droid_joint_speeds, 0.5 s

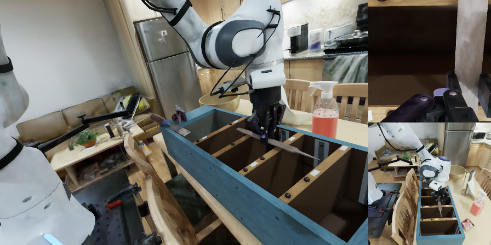R joints -16 24 0 -121 -2 144 79, 554 -156 189, -1 1 -100, 100 -8 -1, 21. Camera 164 -440 483, 42 82 -39, 81 -53 -24

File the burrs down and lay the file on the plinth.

[-0.13, 0.33, -0.01, 0.57, -0.01, -0.24, -0.54, 1.00]
